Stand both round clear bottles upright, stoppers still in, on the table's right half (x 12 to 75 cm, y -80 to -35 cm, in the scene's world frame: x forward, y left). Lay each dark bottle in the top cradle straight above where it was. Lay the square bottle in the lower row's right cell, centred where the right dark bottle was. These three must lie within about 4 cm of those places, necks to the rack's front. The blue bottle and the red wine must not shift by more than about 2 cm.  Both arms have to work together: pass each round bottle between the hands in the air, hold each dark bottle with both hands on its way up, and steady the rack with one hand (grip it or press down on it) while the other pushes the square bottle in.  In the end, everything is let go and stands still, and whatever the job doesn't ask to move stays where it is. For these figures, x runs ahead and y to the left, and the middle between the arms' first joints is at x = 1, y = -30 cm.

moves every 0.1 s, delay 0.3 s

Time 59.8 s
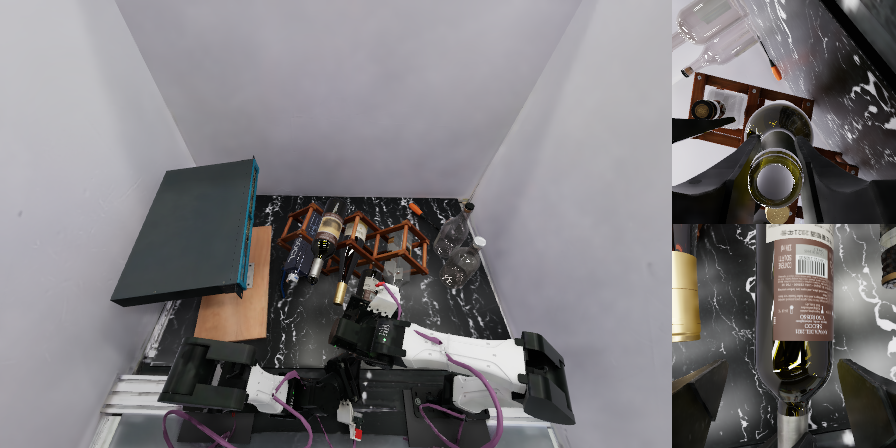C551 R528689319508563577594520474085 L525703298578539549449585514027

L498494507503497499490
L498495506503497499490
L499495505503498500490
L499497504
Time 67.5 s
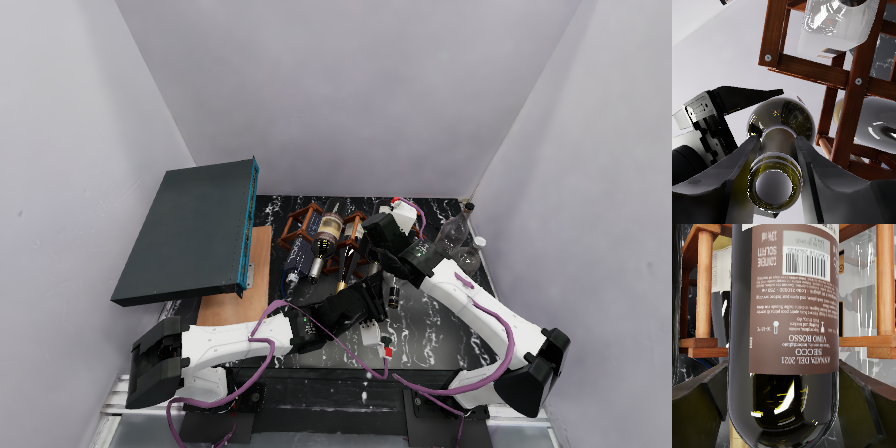C551 R538656358508560580596517477072 L535657333575533558451586515027

R496498499500500503490
R496498499500500503490
R496498499500500503490
R496510499499500504490 L499512499497500500490
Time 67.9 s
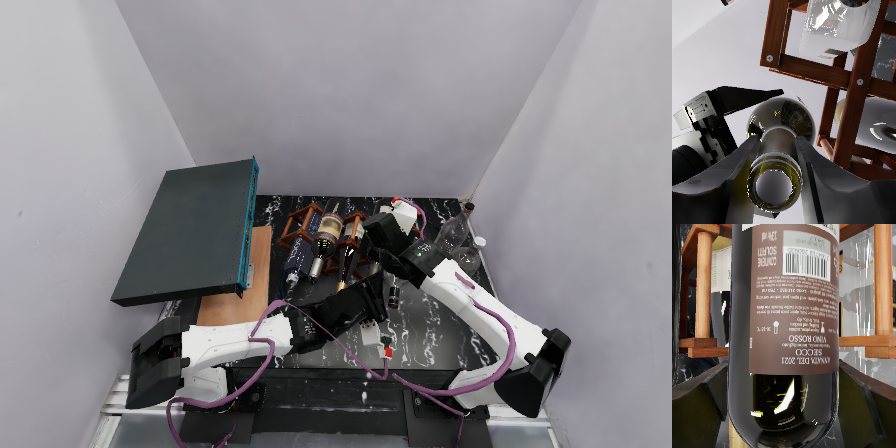C551 R539656358508560580596517477072 L535657333575532558451586515027

R495523499498500504490 L499522499496499500490
R495530499497500504490 L499528499496499500490
R495537500497499504490 L498533500495499500490
R494534501497499503490 L498530501496498499490
R493529501497499503490 L497525501497498499490
R494520501498499502514 L497516502498498499490
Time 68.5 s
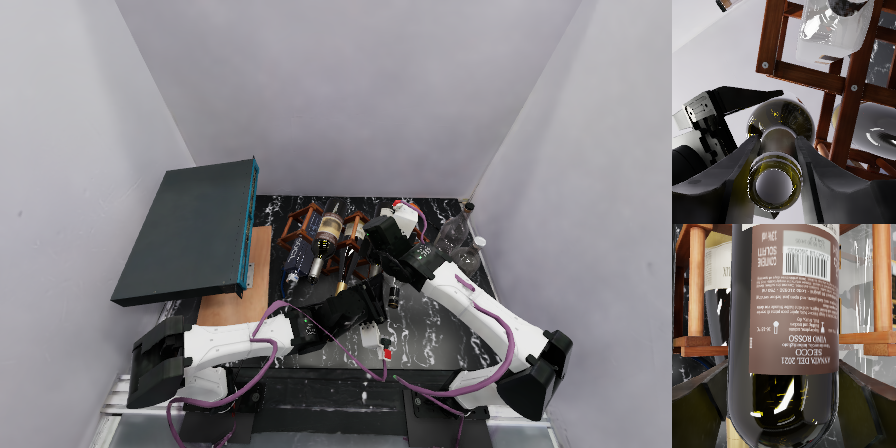C551 R539658357508560580596518477072 L536659332575533557451586515027

R494517501498499502514 L497513502
R495512500498500502512 L499512506
R501509501 L500511508
R505495497499504499500 L501511509
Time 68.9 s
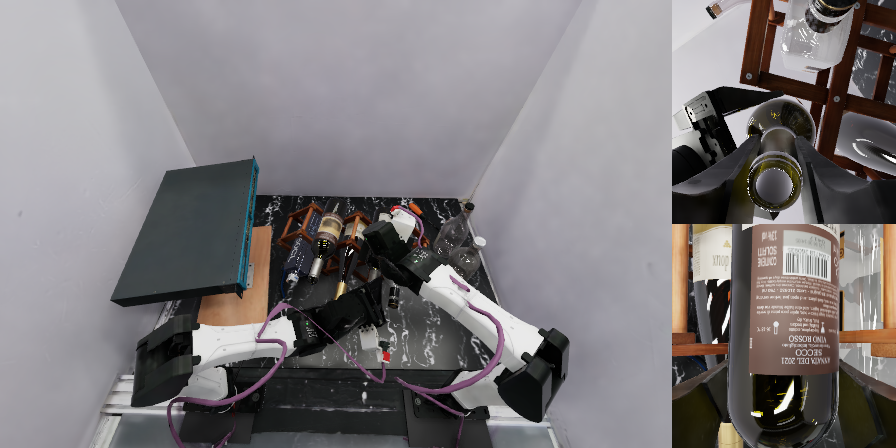C551 R538663356505562578596519478079 L536664332575535556451586513027

R509479492500504499500 L502509509
R521474479501505506500 L502506505499499501527
R533477469501505513500 L502505501499500501527
R549502453499505523500 L498506489499499501523
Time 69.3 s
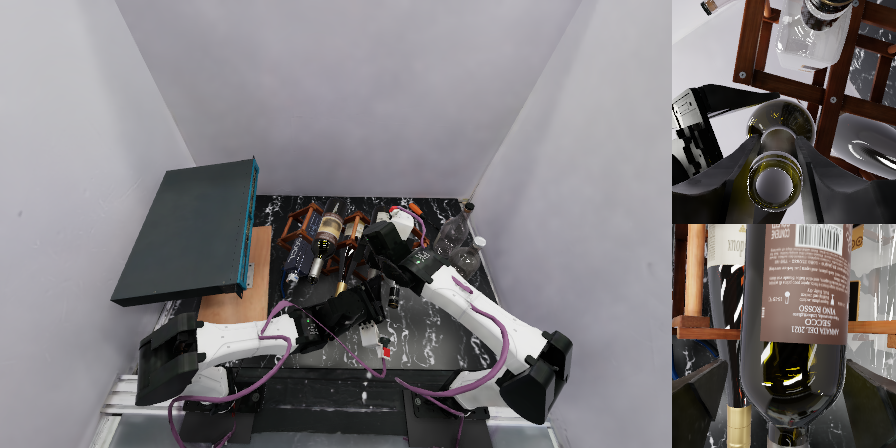C551 R536662355500564577596521482086 L536665335575534557451587511027

R559530443496505529500 L491515479497497504500
R556556444493505530500 L488521463496496505500
R541561450494503530500 L485523447495497505500
R523555464495501525500 L499536444493498503500
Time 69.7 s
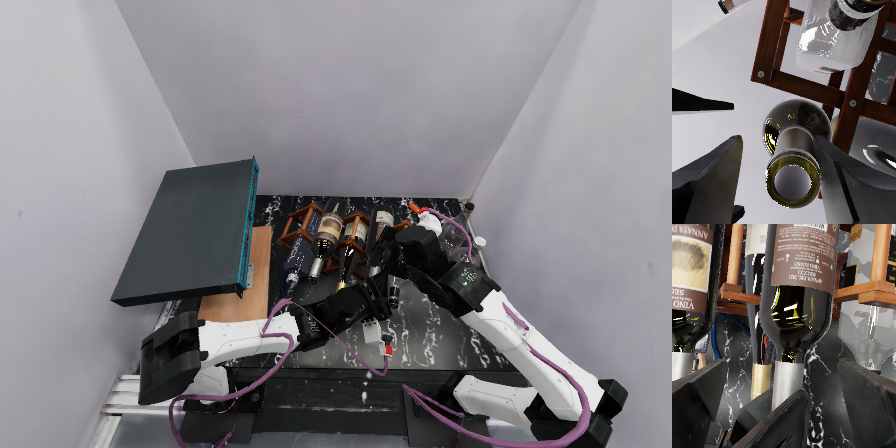C551 R540648344486557581592538489086 L538662335578530555456588515053

R515551473494501520500 L513549452492498501500
R505539489493501512500 L524571481491496501500
R501529499492502507500 L528595506490494505500
R500522507492503503500 L520594522491493507500
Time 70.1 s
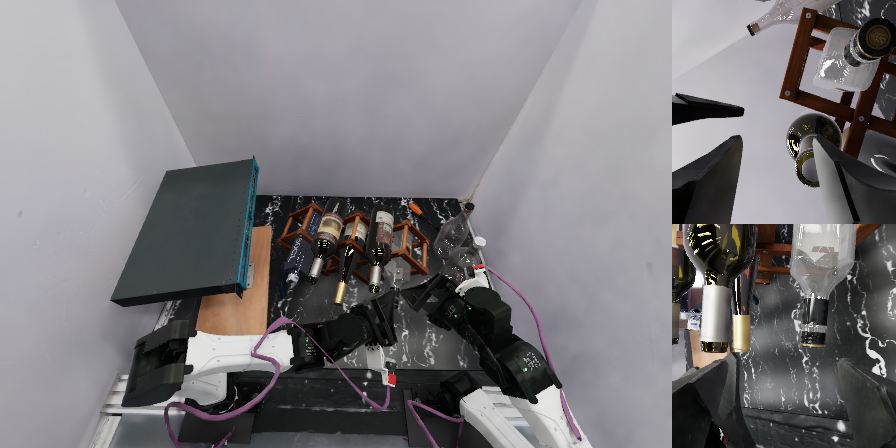C551 R559661321469548582574566489086 L542659318584524549462591519053

R493515507494499504500 L513588524491496509500
R486506506497495506500 L506576513491500513500
R485500509499496507500 L502567499490503515500
R486498510500496507500 L500562489490504518500
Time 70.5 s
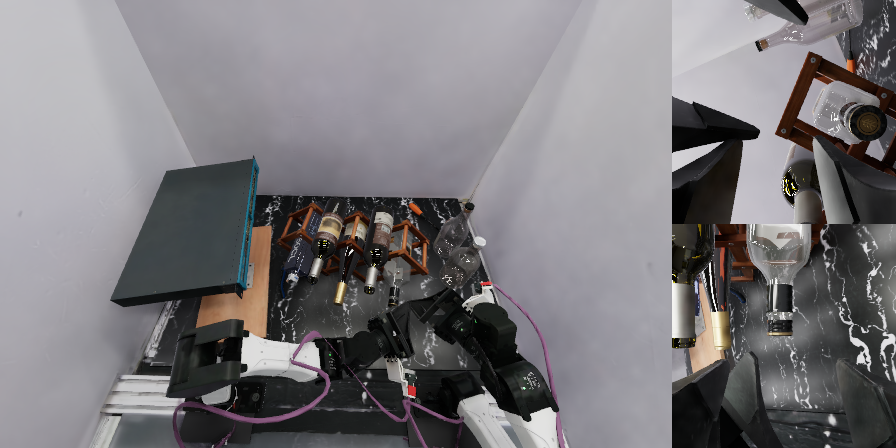C551 R563669317473551582571568481083 L552668318584515552473595518053

R486498510500497507500 L500562487489505519500
R486498510501496507500 L500562486490505519500
R487498510501496507500 L500562486490505519500
R487498510501496507500 L500562486490505519500
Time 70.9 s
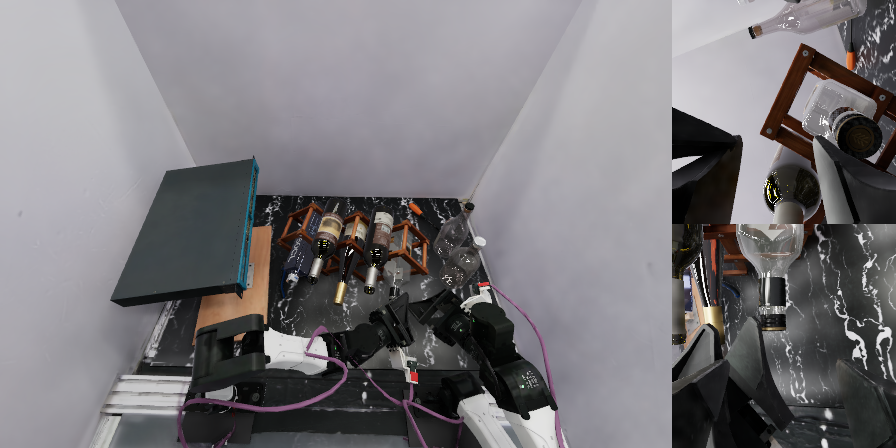C551 R563671317473553580572567480083 L553671324583511555476596517053

R487498510501496507500 L500562486490505519500
R487498510501496507500 L500563486490505519500
R487498510501496506500 L500563486490505519500
R487498509501496506500 L500563486490505519500
R488498508501497506500 L498532488494503511500
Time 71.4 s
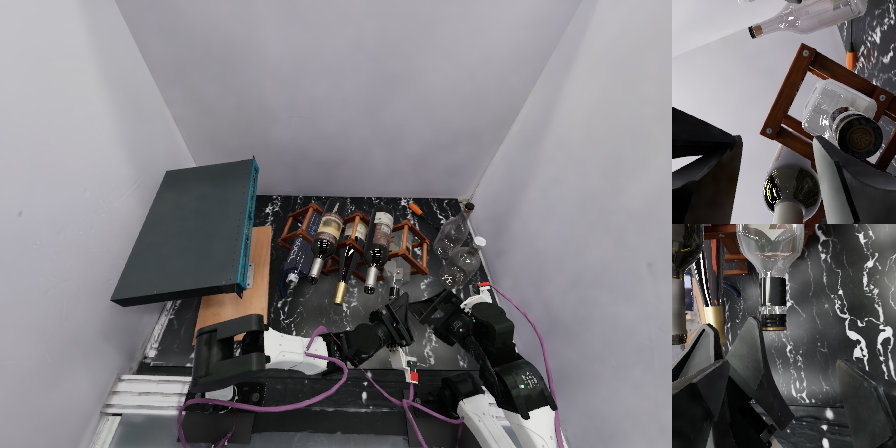C551 R563671317472553580571567480083 L553671324583511555476596517053

R490498507501497506500 L496501490499501502500
R497494507501497506500 L490504481498501505500
R505491506501497505500 L484512473496502508500
R512488509 L485535470493503516500
R515487511 L484560476490502522500
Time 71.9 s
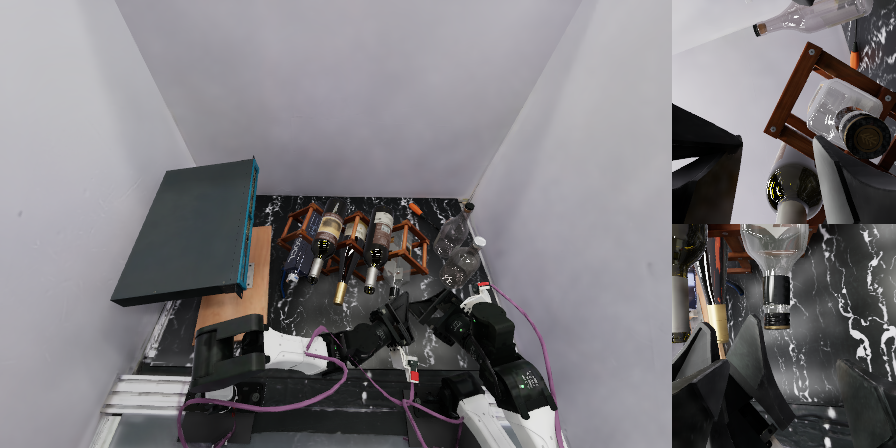C551 R562670316469552579570569482083 L553668324583507555480596518053

R509495509498501496500 L487578490488500527500
R507507507495501495500 L489587497487499529500
R506511506495502496500 L493588501488498527500
R508513506495504496500 L496586506489497524500
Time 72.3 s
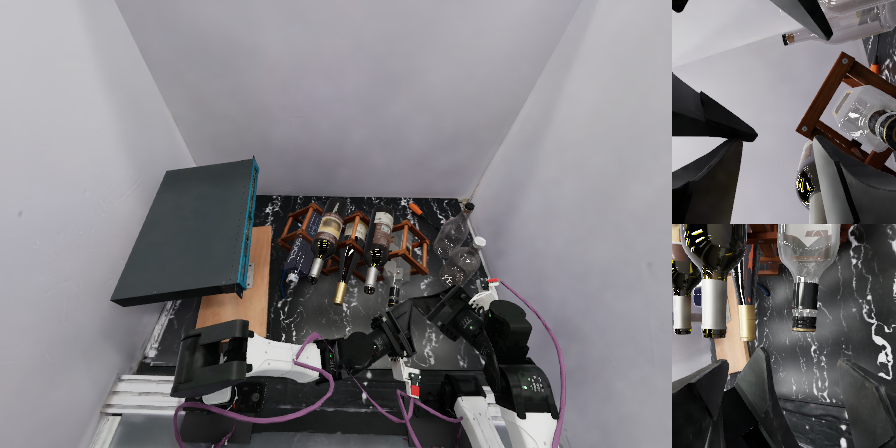C551 R563663318464545581565575488084 L552662316587503550485597520053

R511513507495505496500 L497578511490496521500
R512514508495506495500 L497564513491496518500
R512513507495506496500 L493547513492495514500
R510511506496506496500 L490540510493495512500
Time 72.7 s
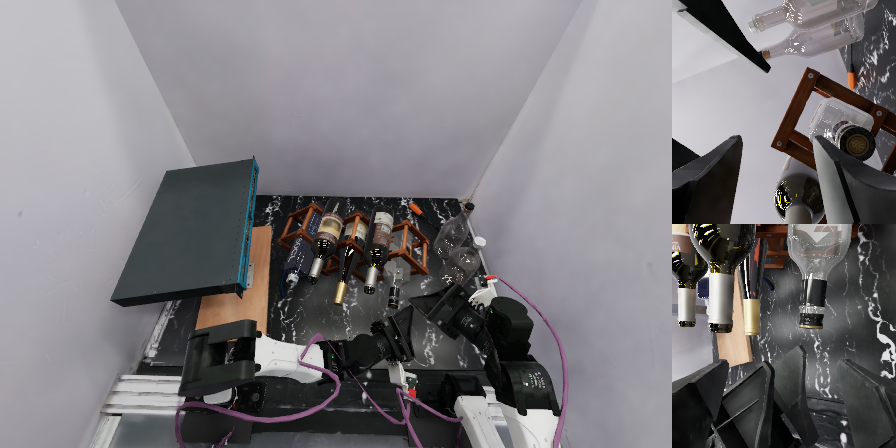C551 R562662317460545580566575491084 L554672315587514547475595518053

R509508504497506497500 L488542506493495513500
R506505502498504498500 L487545505493495514500
R504504501499503499500 L487545505493494514500
R502503500 L487545505493494514500
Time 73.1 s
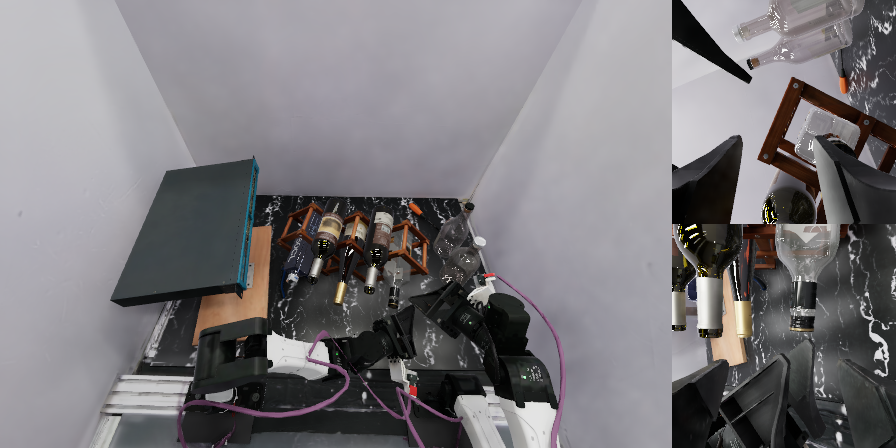C551 R563664319463549579567573487084 L556675317587516546473595518053

L487543505493495514500
L487538504494495513500
L488529503496496511500
L490523502497497509500
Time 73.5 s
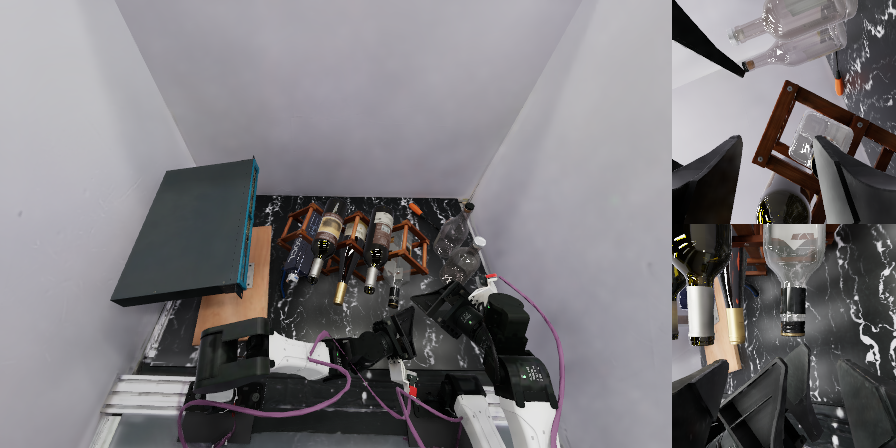C551 R564664319466550580568572484084 L556678317587519546471595516053

L493516501498499507500
L497509500499500504500
L499503500
hold
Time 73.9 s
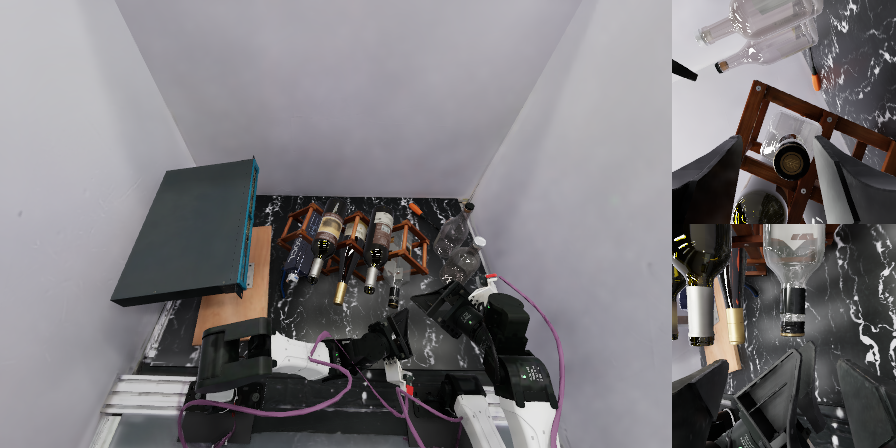C551 R565665319466550580568571484084 L554685318583527549463592511053

L501497499
L501497499
L501497499
L501497499
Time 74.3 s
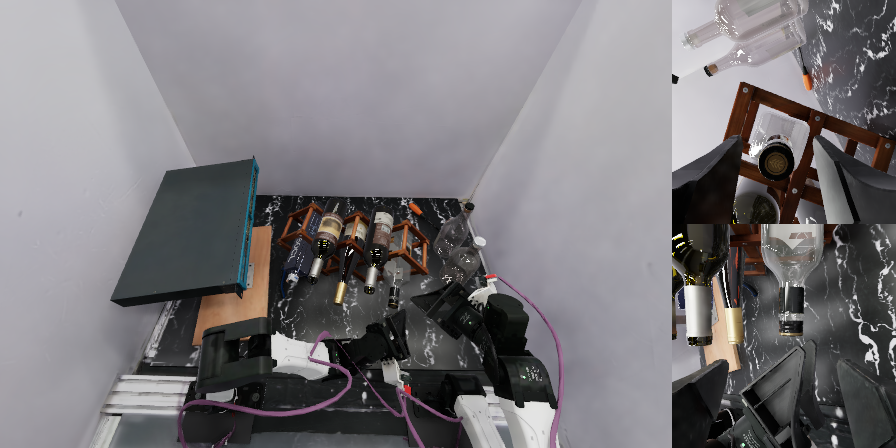C551 R565665319466550580568571484084 L553687318582531549460591510053

L502497499
L501497499
L501497499
L501497500
L501496500
L501496500
L501496500
L504497516
L506497533
L509497544
L513496546
L516494532501503499500
L516495519501504499500
L514497508501505500460
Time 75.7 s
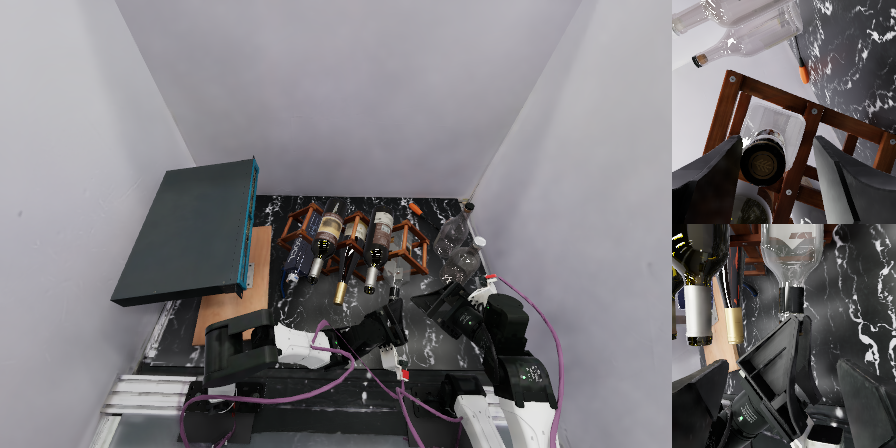C551 R565665319466550580568571484084 L552687329580531551460591508053

L511499502501504501460
L509498500500503501472
L506502500500502502488
L506502500500502502488
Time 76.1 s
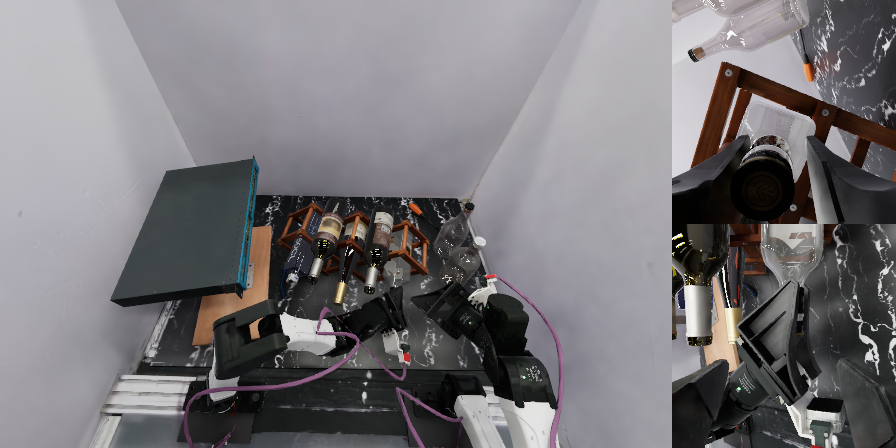C551 R565665319466550580568571484084 L555686336581529551462592509034

L506502500500502502488
L504501493499503502490
L502501485499503501490
L498500473498504501490
L493499463498505501490
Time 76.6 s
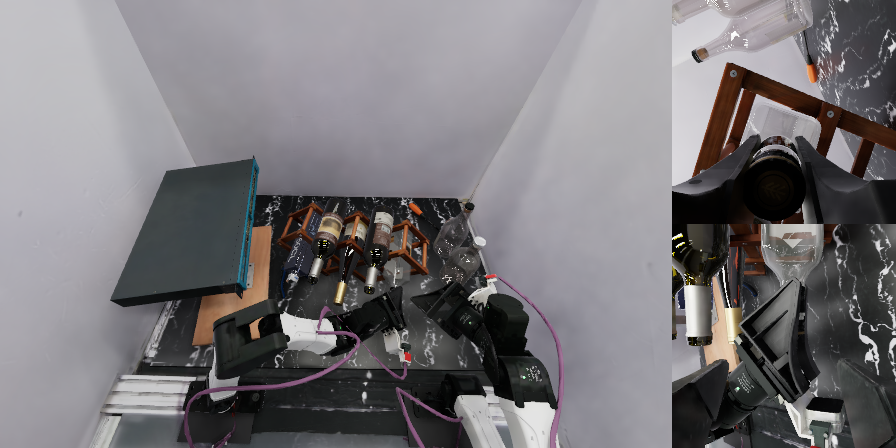C551 R565665319466550580568571484084 L555686336581528551462592510026

R498501500 L489498453497505502490
R496503500 L488497446497505501490
R486514500 L488497445497504501490
R478523501 L489496445497503500490
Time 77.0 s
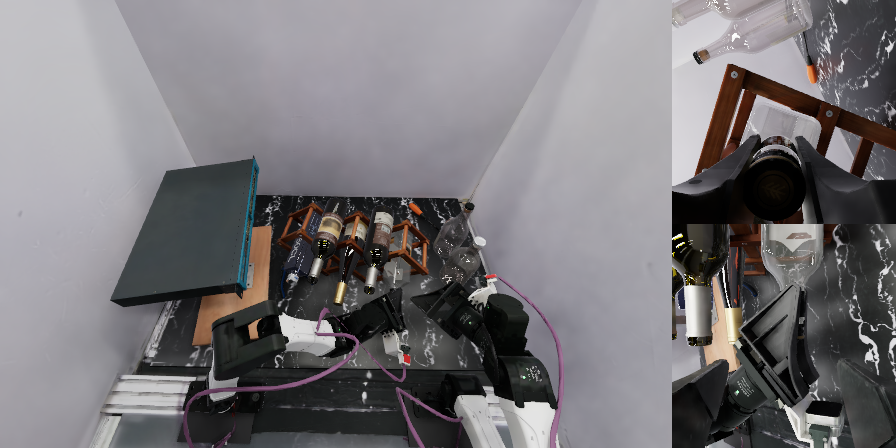C551 R565665319466550580568571484084 L554686333582529550461592510026

R479522503 L489495444497503499490
R489514508502506500500 L489494444497502498490
R502500514504510501500 L491494451497502497490
R506494515505510501500 L492492459497502497490
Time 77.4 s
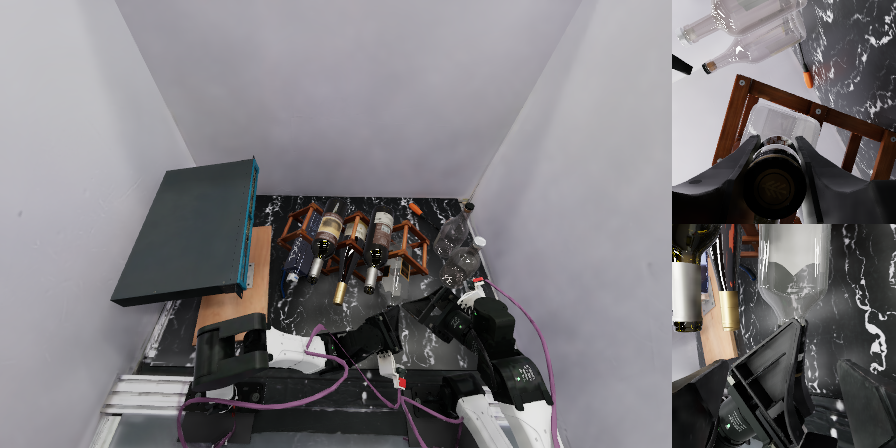C551 R560670317461552576568572486084 L551686322582531548459591511026

R505494511504507500500 L494491473497501496490
R503495508503505500500 L495490483497501496490
R502496506503503499500 L496490488497501495490
R502497505502502499500 L497490490497501495490
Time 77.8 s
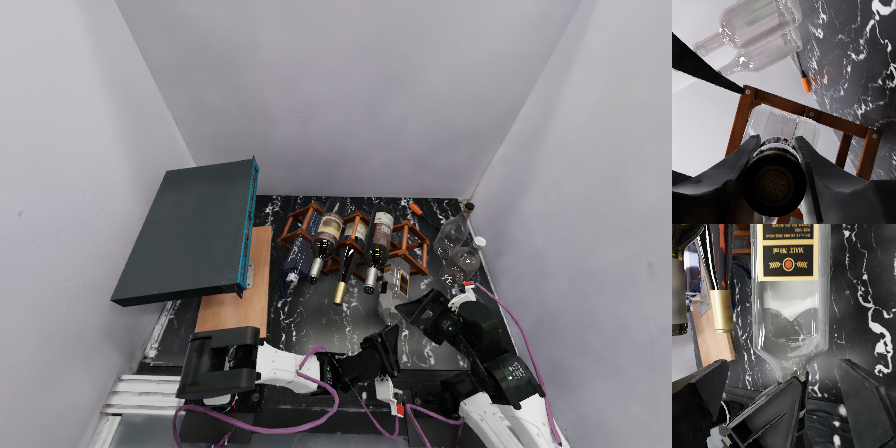C551 R556674317463552577568572484084 L548687308582533547457590512026

R501497504 L497490490497501495490
R501499503 L497490490497501495490
L497490492498501496490
L499492495498500497490
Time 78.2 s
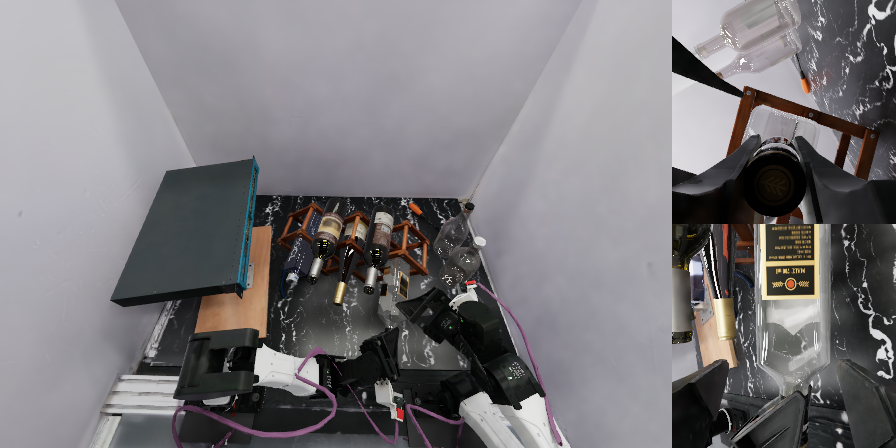C551 R557673319465551578567572484084 L548687307582533547457590511026

L500493498
L501495500
L501495501
L501496501
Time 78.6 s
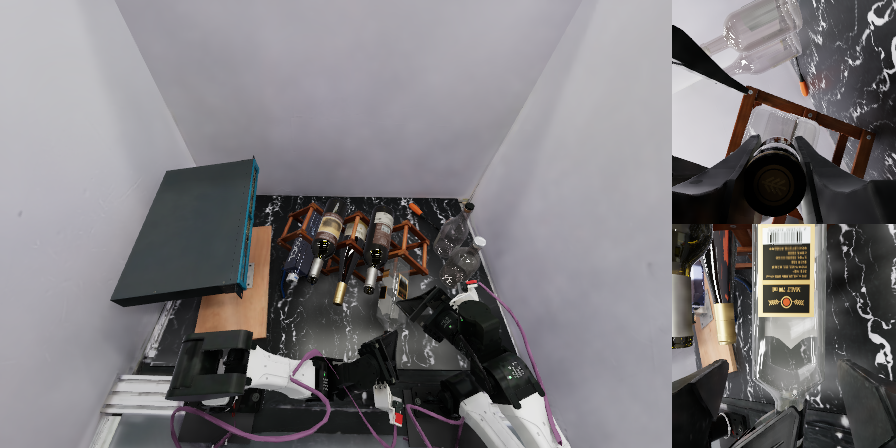C551 R557673319466551579568572483084 L547686304583533545459591509026

L501496501
L501496501
L502496501
L502496501
L502496501
L502496500
L502496500
L502496500
L502496501
L502496501
L502496500
L502496500
L501497500
L501497500
L501498500
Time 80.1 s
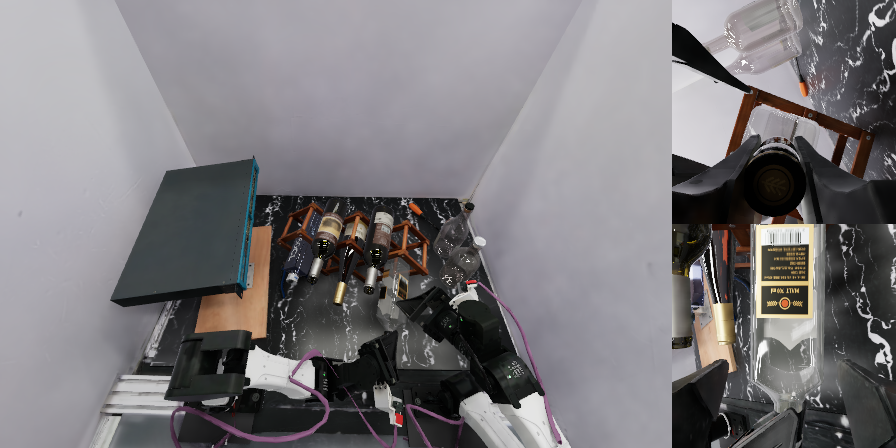C551 R557673319466551579568572483084 L547685304583533545460591508026

L501498500
R491513508 L501498500
R483527516 L501498500
R476536523 L501498500
R478539527500504500500 L501498500
R485522526504506501500
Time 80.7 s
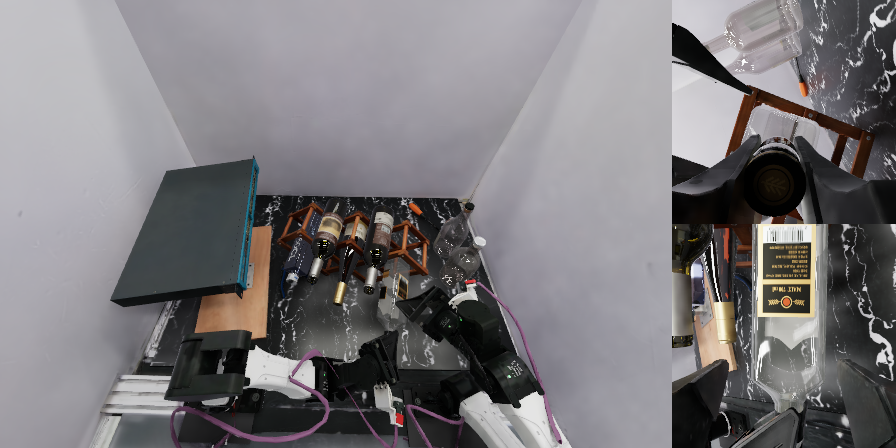C551 R555674320464551578568572485084 L547685304583532545460591508026

R489507523507506503500
R496497517507506504468
R500495512506505503468
R503498507504504502476
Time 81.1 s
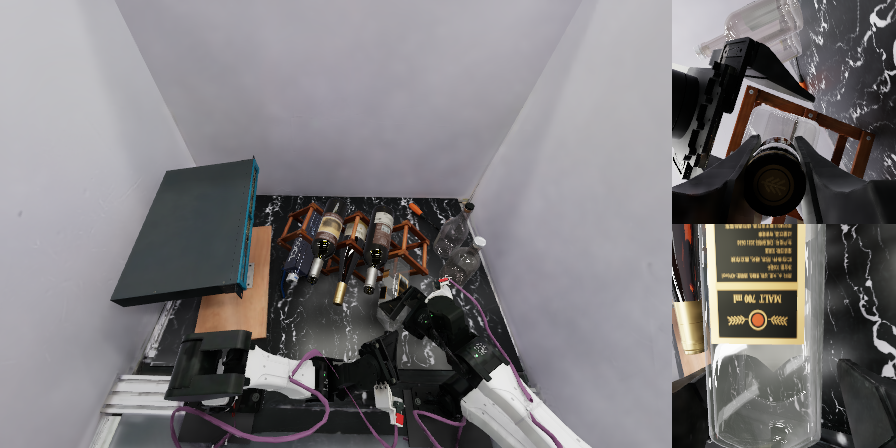C551 R548688324464557574571568482084 L547685304583532545460591508026

R504501505503504501490
R504501505503504501490
R504501505503504500490
R504501505502504500490 L501498500
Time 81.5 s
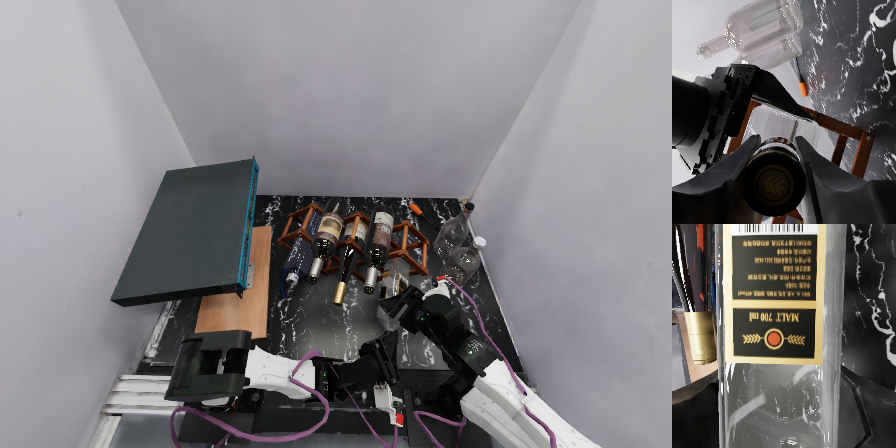C551 R547687327463553576569571484063 L547685304583533545460591508026

R504501505502503499490 L501497500
R504500503502503499490 L501497498
R503499500502503499490 L500496496
R501496489502503499490 L498495485
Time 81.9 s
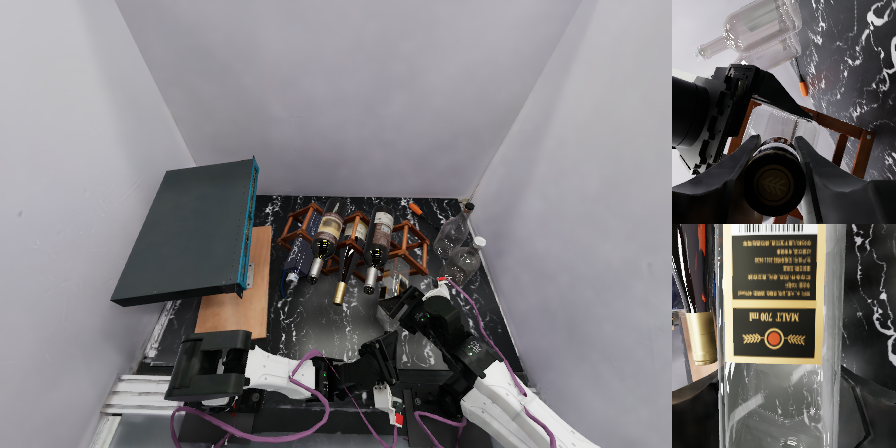C551 R546687327463552577568572484063 L547686304583533545459591509026

R500496478 L496494475
R498494468500501500490 L494493465499499497490
R496493463 L492493461
R489501471 L484501469
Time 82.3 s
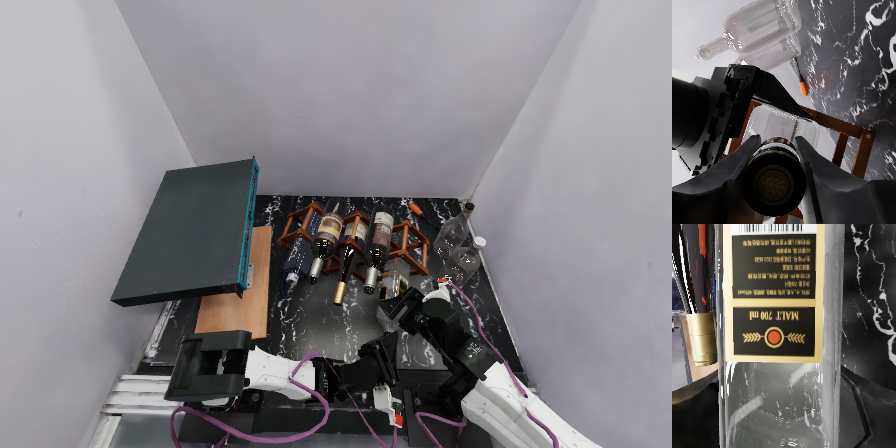C551 R546687325465551578568571484063 L547686303583533545458590510026

R483507479 L478508478498500497490
R475516493 L470518491498500497490
R469524501498501501490 L464526499498500497490
R465526506 L461529502
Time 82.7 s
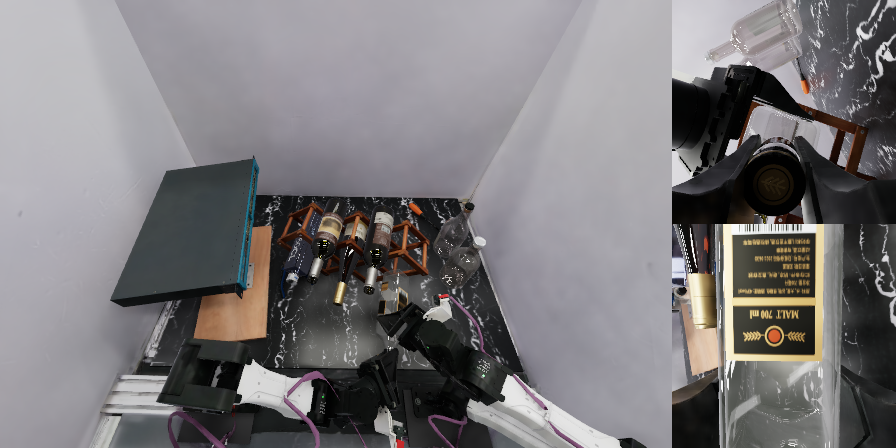C551 R544686315464550579568571485063 L545685292582533547458590510026

R463524506 L459528503
R469516510502501503490 L465521506
R476510513503501503490 L471516510
R488504516503501502490 L483507512
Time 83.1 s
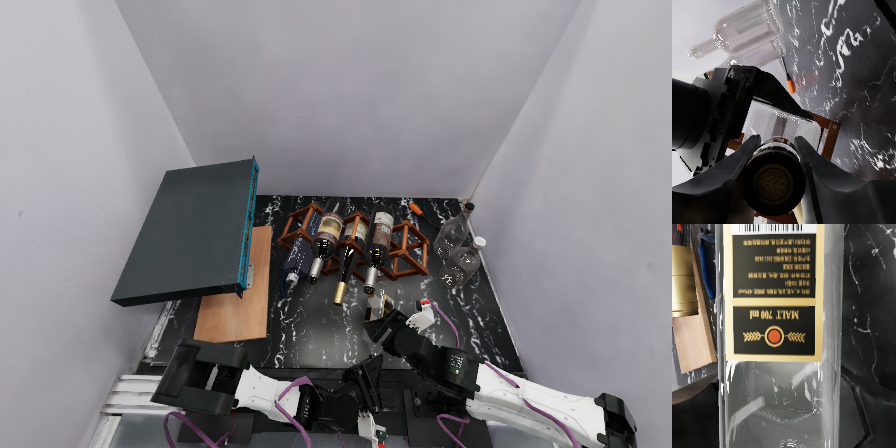C551 R534695314465554577570570483063 L535694291583533545459591507026

R496498517503501502490 L491501514503500498490
R500495514503501501490 L496497511502500497490
R501495509 L496496508502500497490
R501496506 L496497504501500497490
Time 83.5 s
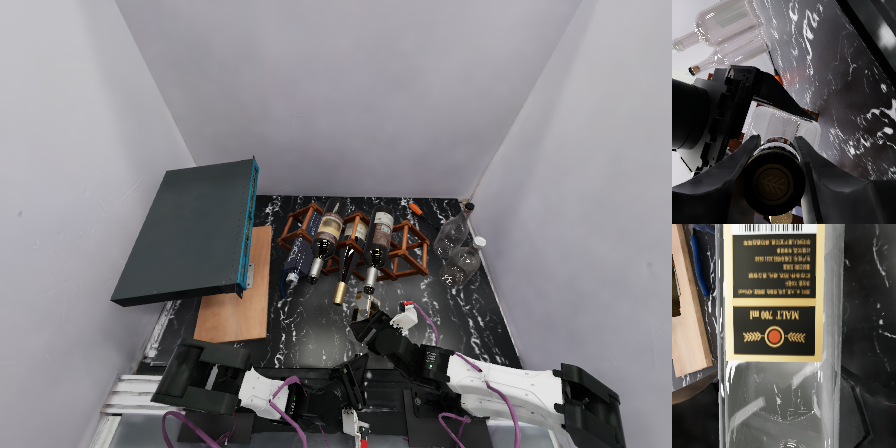C551 R527701316464554576569570483063 L528699293582534545458591507026

R501497505 L496498503501500497490
R501497505 L496498503501499497490
R501497505 L496498503501499497490
R501497504 L496498502500500497490
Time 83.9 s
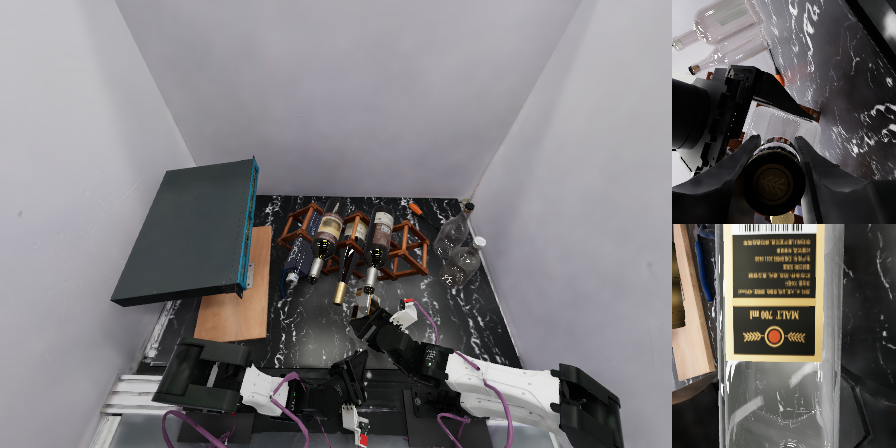C551 R527701318464553577568571483063 L528699295582534545458590508026

R501498503 L497498502500499497490
R501499502 L498498501499499497490
R502499502 L498499501499499497490
R502499502 L498499501499499497490
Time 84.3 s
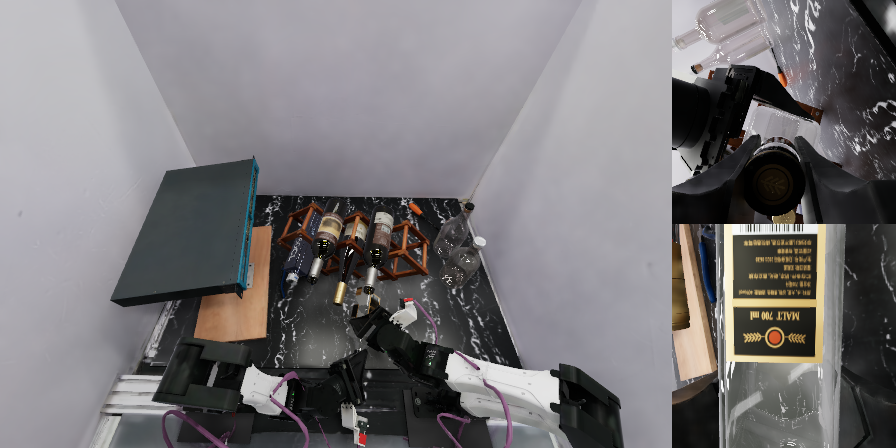C551 R527700318463552577568572484063 L528699296583533545458590510026

R502499507499500499490 L499498506498498497490
R502499512499499499490 L500497511497497498490
R503499517 L501497516497497498490
R503498519 L502496518498496498490
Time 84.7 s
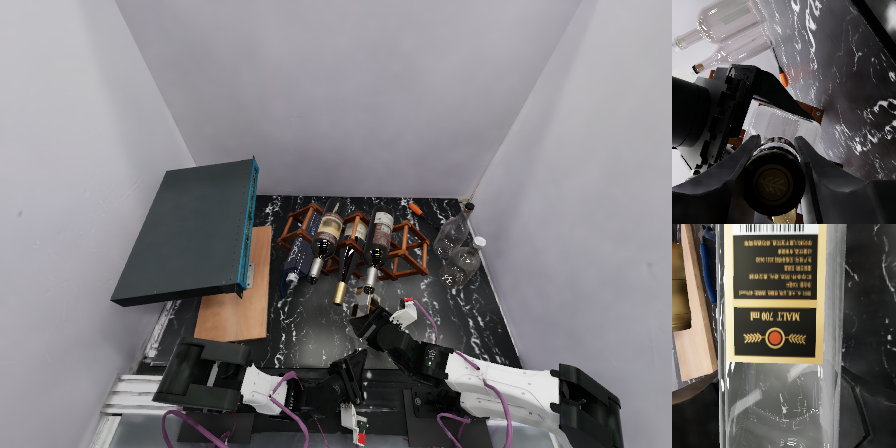C551 R527700319463552577568572484063 L527699296583533545458590510026

R504497521 L503496520498497498490
R505496522 L504496521499497498490
R505497520501499497490 L504496518499497498490
R504497517501499497490 L504497515499497498490
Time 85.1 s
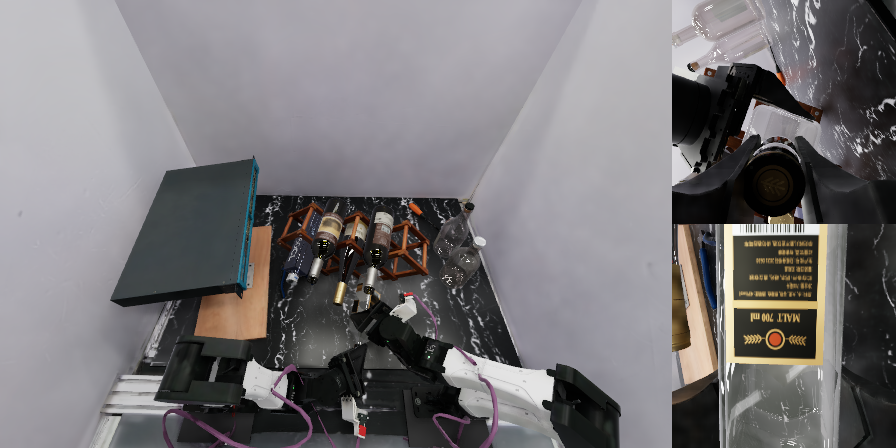C551 R527701323462553576567573483063 L528699300583534545459591508026

R504498511501499496490 L503498509499497498490
R503498507501499496490 L503498506499498498490
R503497505502499496490 L502498504499498498490
R503497505502500496490 L502498503499498498490
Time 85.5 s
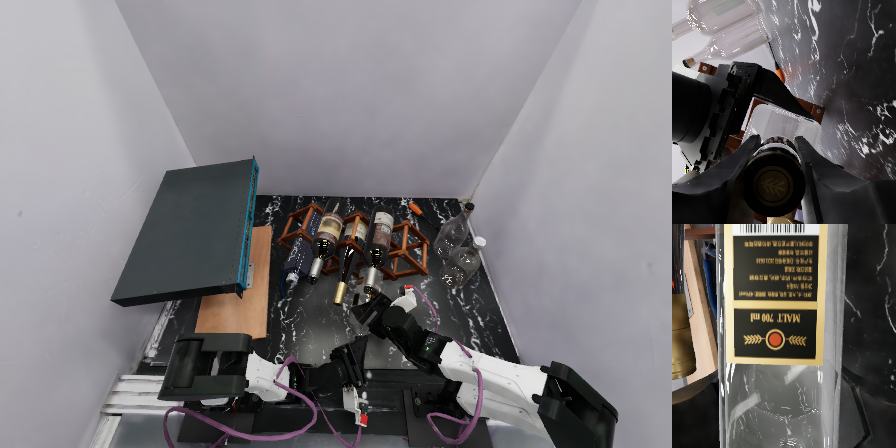C551 R528700327461552576566573483063 L529699305582534546459591508026

R503497504502500496490 L502498503499498498490
R503497504502500496490 L502498503499498498490
R503497504502500496490 L502498503499498498490
R503498504501500496490 L502498503499498498490
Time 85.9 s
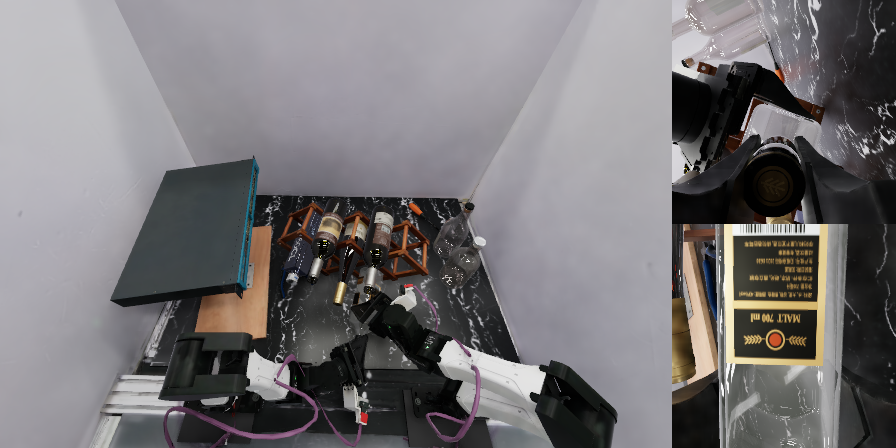C551 R528700328461553576566573483063 L529699305582534546458591508026

R503498504501500496490 L502498502
R502498504501500497490 L501498502
R502498503501500497490 L501498501
R502499502
R502500501
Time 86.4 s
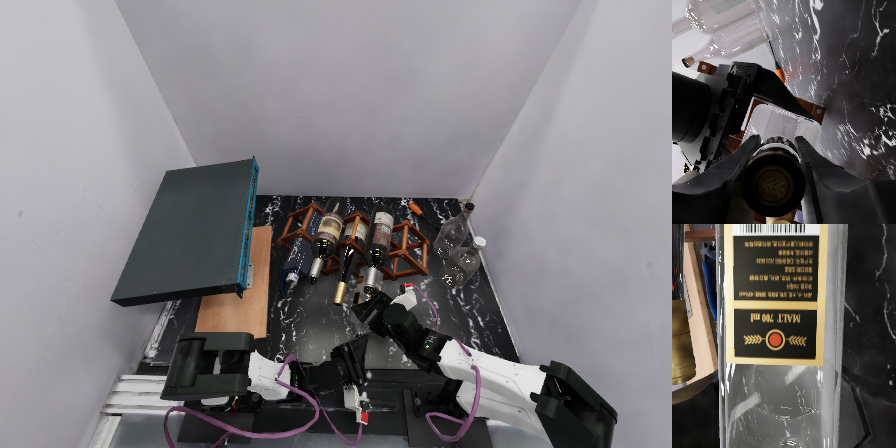C551 R528700328461553575567573484063 L529699306582533546459591508026

R502501501
R502501501
R502501501
R503502507 L501502506
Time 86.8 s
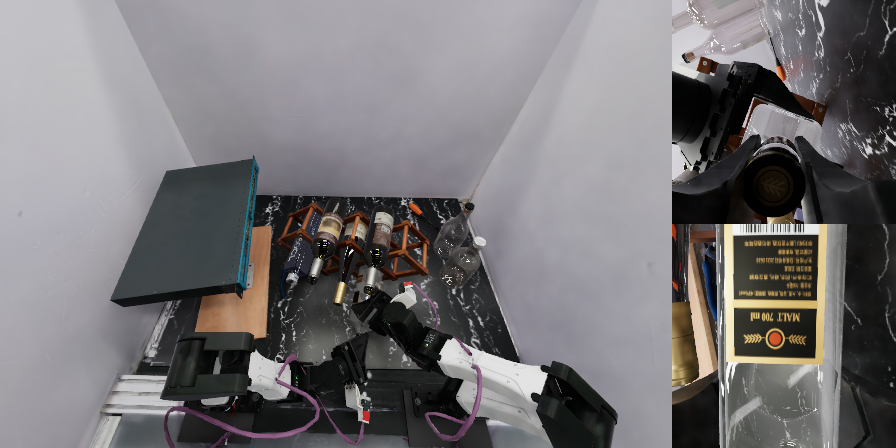C551 R528699329461553575568572484063 L529698306582532547460592507026

R504503514 L503503513499499501490
R504508517500499499490 L503508516
R504511517 L503512514
R502513513 L501514510
R501513509 L499514508
R501509506502500501523 L499511504502501502490
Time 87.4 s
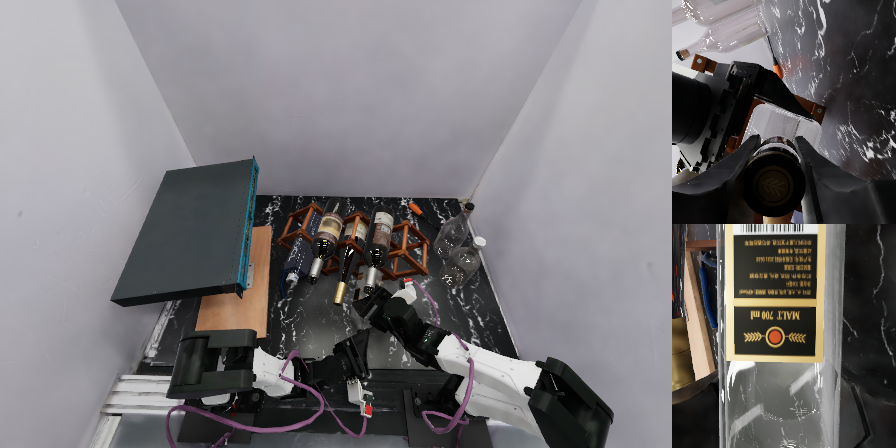C551 R529701332462554575568571483063 L531699310582532548461592505026

R501505503502500501523 L499508502502502502490
R506498495500500502519 L498507499502502503490
R506494483497496504500 L497507499502502504490
R516481475495495503500 L497508499503502505490
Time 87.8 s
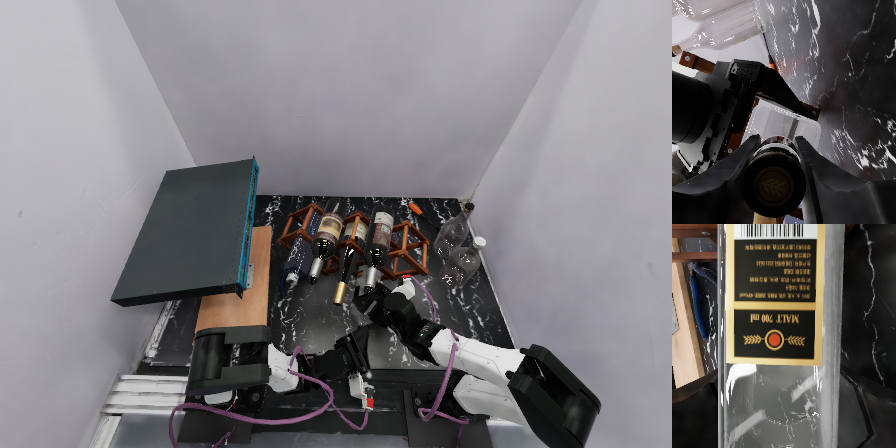C551 R531703337465553577570569484075 L531701313582531549463593503026

R527473469493495501500 L496509499503502506490
R537466473489494493500 L496508499503503506490
R541461481486493485500 L496508499503502506490
R535456496482492478500 L496507499503502505490
